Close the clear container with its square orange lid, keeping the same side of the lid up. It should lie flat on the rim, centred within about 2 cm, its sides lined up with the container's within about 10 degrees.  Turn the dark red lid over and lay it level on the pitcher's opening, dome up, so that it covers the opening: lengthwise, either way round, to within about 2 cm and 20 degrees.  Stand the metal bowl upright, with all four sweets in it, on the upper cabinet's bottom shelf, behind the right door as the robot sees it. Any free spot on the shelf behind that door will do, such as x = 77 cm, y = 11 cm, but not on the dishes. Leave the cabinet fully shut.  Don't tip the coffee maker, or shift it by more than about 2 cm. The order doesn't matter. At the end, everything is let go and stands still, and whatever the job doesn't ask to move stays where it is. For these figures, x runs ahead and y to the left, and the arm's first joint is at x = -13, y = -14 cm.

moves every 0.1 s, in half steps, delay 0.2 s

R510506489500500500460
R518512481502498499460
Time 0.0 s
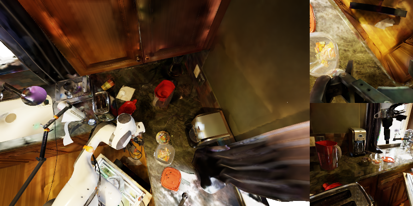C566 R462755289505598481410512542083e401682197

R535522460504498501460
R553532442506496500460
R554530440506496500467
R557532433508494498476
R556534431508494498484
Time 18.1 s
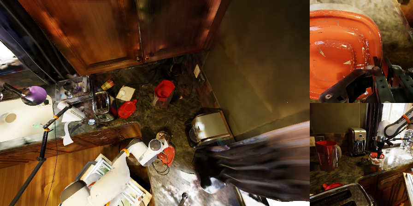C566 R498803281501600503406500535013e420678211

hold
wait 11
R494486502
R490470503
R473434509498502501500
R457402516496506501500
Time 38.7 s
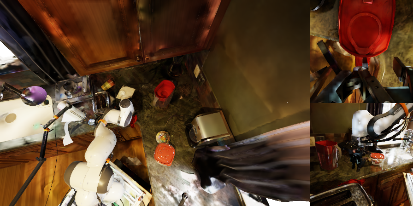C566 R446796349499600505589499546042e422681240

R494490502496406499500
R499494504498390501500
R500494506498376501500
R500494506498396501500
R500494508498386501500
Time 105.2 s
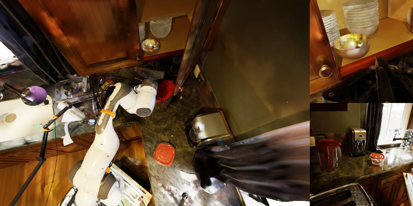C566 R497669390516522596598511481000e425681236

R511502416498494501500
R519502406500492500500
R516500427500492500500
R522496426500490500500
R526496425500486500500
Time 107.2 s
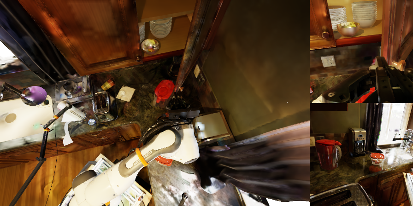C566 R526670342488516598599505512000e429679222

R552496557494484491500
R543496546494488493500
R534496534495490495500
R525498531495492495500
R520498530495492495500
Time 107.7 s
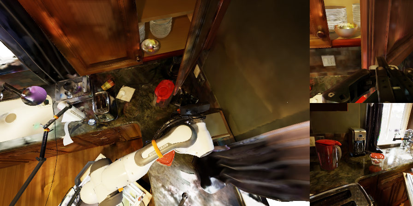C566 R535670348480515597598502520000e441684234

R516498531493492498500
R515500531493490498500
R515504531493492498500
R513506527494492500500
R510506522492494500500
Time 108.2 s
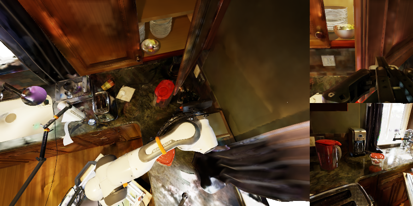C566 R537669352477514596597499523000e446687238

R508504516492496500500
R506502513492496502500
R503502512492496502500
R503504512492496502500
R505502511494498500500
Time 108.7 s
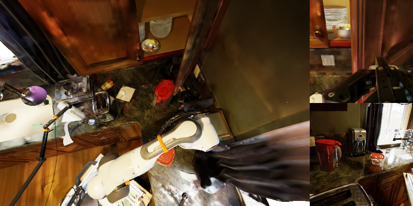C566 R538669353477515596597499524000e448688240

R503496510
R500490506
R496486501
R495490497
R497496497
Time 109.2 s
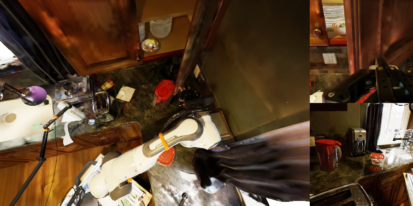C566 R539671355475517595597501525000e450690242

hold
R498504499
R498504499
R498504499
hold
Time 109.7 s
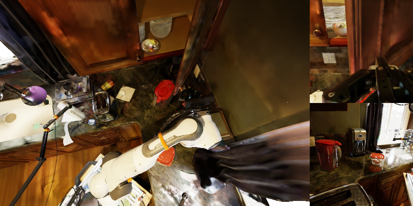C566 R538669355475518595597500525000e450690242

hold
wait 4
R496498499
R498496499
R498496499
R499496498
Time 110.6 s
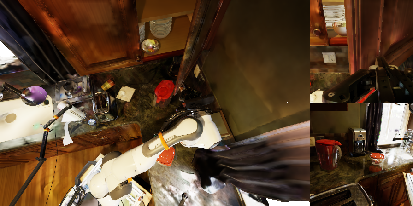C566 R538670355475518595597500525000e450690242

hold
hold
R493500504
R484500510
R464500522
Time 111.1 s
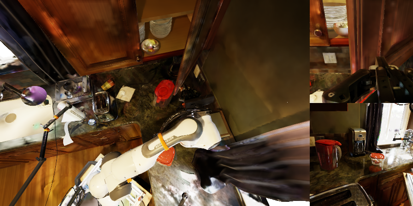C566 R538670354475518595597500525000e450690241

R446498531500504500500
R430498541502506499500
R419496546502506499500
R422498541502506499500
R423500545501506498500
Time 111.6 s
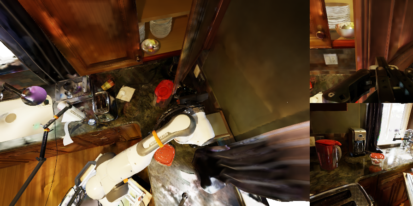C566 R529669360477518596597501524000e444687240

R425502547501508498500
R433502545501508498500
R432502549502508499500
R433502553502508499500
R441502551502508499500
